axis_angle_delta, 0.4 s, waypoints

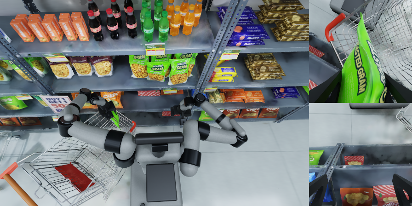R 304 -177 -16, -1 3 -100, 1 100 3, 89. L 313 287 15, -23 -26 -94, -45 88 -13, 53. Camera -186 31 1043, 49 -3 -87, -5 -100 1

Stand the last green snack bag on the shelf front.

left position: 7.3 -5.3 10.3; rotation: -0.60 0.28 0.75 25.4; gripper: 4.9
